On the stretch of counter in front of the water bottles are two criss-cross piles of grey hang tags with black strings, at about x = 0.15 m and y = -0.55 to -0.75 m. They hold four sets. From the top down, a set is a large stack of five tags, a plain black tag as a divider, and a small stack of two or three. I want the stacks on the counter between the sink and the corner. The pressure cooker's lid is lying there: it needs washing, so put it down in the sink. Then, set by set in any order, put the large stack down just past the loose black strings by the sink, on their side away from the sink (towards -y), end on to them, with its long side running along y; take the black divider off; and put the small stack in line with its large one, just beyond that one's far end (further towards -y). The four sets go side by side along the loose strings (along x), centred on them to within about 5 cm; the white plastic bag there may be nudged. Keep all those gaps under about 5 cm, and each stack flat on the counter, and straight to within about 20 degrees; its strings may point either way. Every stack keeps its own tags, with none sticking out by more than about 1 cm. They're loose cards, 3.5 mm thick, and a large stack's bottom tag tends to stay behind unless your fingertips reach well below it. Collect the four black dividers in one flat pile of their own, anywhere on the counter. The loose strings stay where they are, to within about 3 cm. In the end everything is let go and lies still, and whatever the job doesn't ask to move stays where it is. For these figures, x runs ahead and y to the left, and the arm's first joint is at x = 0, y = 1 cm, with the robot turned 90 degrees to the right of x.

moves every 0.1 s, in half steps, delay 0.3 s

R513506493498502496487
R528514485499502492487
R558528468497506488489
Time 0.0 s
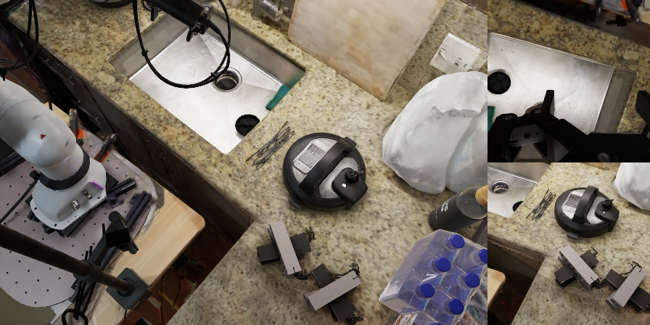C566 R461667402471596503413473540080e380601338

R582542453498508486500
R610558436498510484500
R627568426496510483500
R638572421496510485500
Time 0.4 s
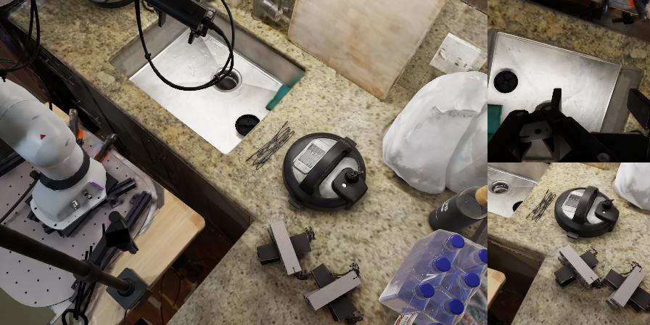C566 R466668400475597502413476542066e381601338

R642574421496510485500
R646574422494512485500
R650570420494512485500
R652566420494510485500
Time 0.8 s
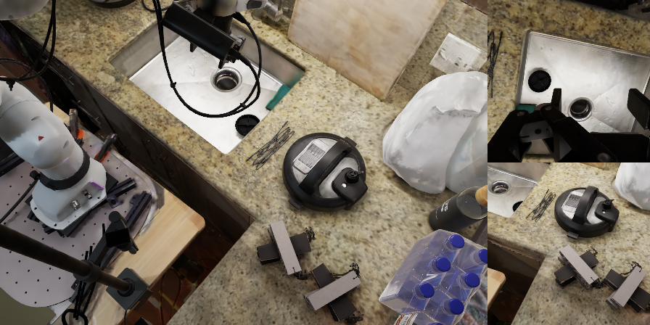C566 R481676391482598503414482548066e384600341

R654564423494510485500
R655564427496512485500
R657564429498512486500
R659566429499512488500
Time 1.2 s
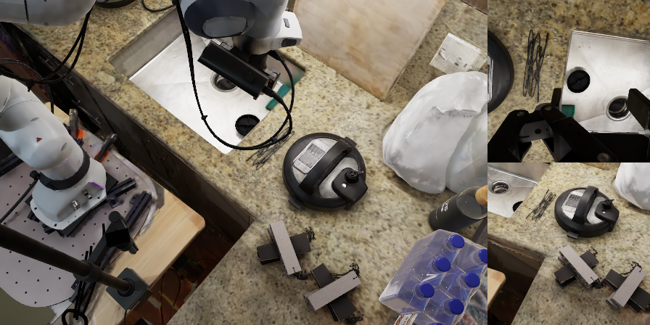C566 R503689377490600502417491555066e395601350

R661568427499512488500
R657566429499512492500
R653564430496512496500
R635554441496510498500
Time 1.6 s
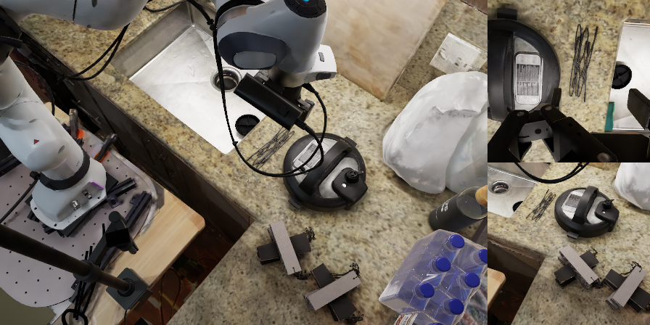C566 R524699365498600502421497561066e409604359

R622546453498506498500
R594534470
R570522484502502502500
R543508495
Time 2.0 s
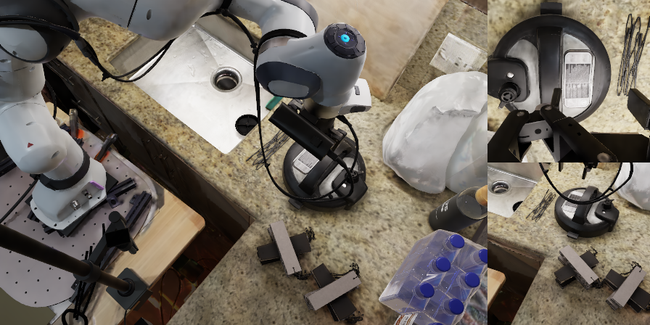C566 R543709354501600500426500567066e426613367

R526498503
R515494508
R509492509506498501500
R507492509506498501500
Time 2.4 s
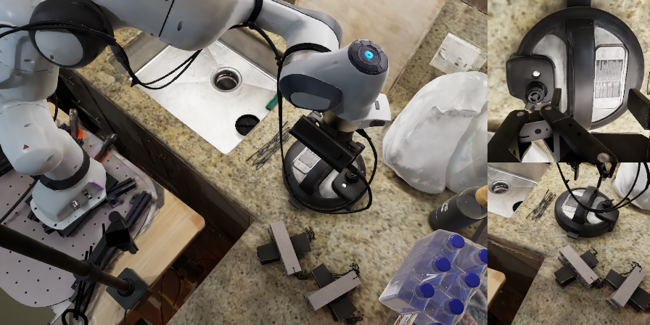C566 R552713350501600498427502569066e436620370

R505494507
R504498502
hold
hold
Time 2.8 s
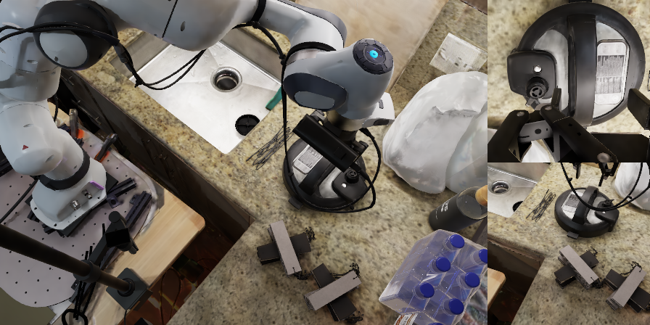C566 R553713351500600500427500568066e437621369

hold
hold
hold
hold
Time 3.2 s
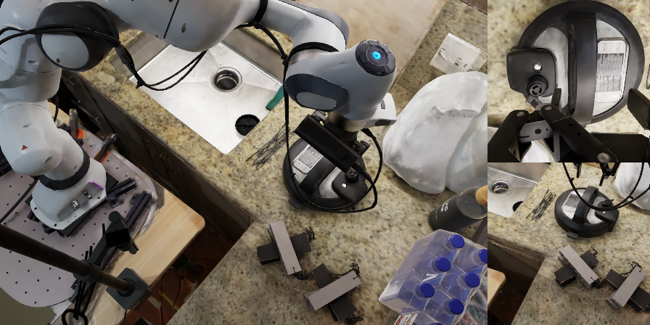C566 R554712351500600501427500568066e438622369

hold
R502514502
R504530502
R509564505
R513592506
R516604502
R512608497
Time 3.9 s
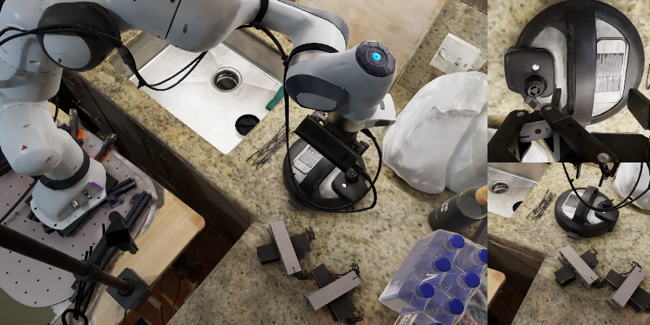C566 R553714351499600501427499568066e439623370

R509584495
R505562494
R502532496
R502512498
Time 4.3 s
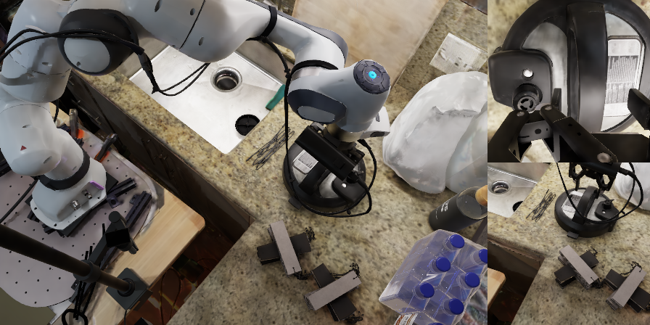C566 R555729352498600501427498568066e443627371

hold
hold
R500500498501500494460
R500500498501500494460
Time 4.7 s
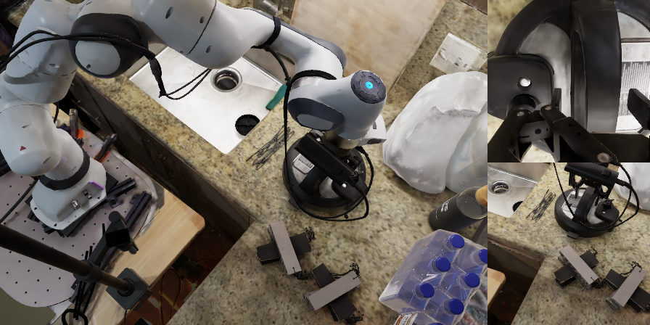C566 R555735352498600501427498568066e445630372

R496500500500500496460
R492498501500500498460
R492496503502500500460
R494494503502500500462
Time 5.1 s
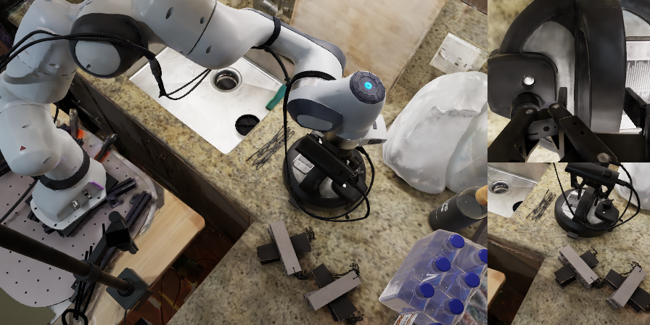C566 R556735351500600500427500568051e445630372

R496494502500500500470
R498494500500500500472
R498494500500500500472
R498494500500500500472
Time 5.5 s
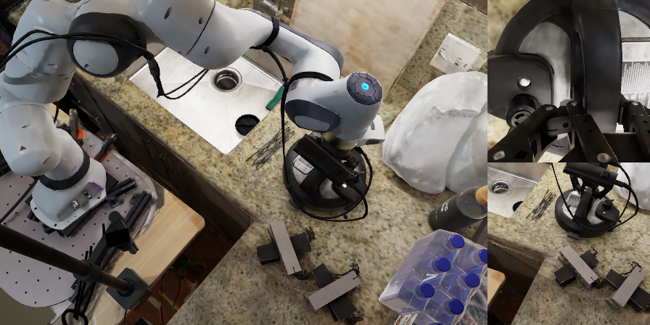C566 R556735352500600501427499568028e444629371

R498494500
R500494500
R500494500
R500496500
R500478500
R502460500
R502430500
R502404500
R500402498
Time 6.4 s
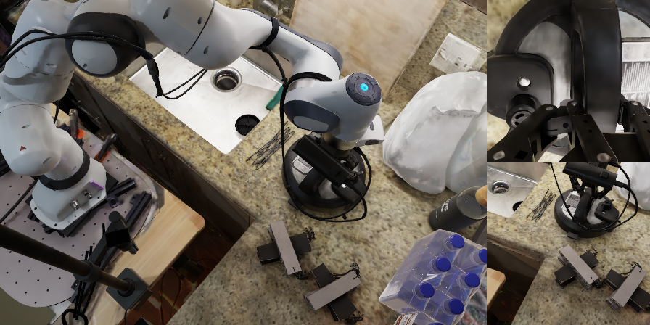C566 R555735352500600501427499568028e444629371

R503412494
R505440492494502501490
R505464491492502501490
R507480491492502503490
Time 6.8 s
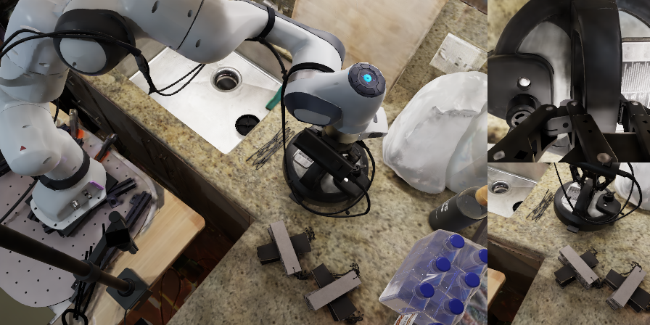C566 R555726353501600504426498567028e441625370

R507486491492502503490
R507488491492504503490
R509486491492504501490
R511488491494502501490
